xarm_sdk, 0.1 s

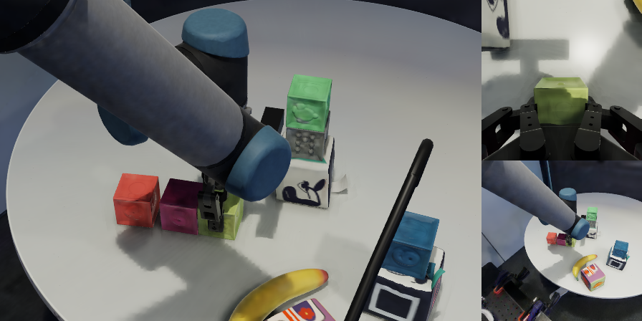R 599 11 33, 0 0 -100, -94 -34 0, 46. Camera 5 -408 750, 64 41 -65, 54 -84 0
arm.set_servo_cartesian([598.9, 10.7, 32.7, -179.8, -0.1, -70.0])
arm.set_gripper_position(456)

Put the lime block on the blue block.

arm.set_servo_cartesian([599.1, 10.5, 61.4, -179.9, -0.1, -70.0])
arm.set_gripper_position(57)
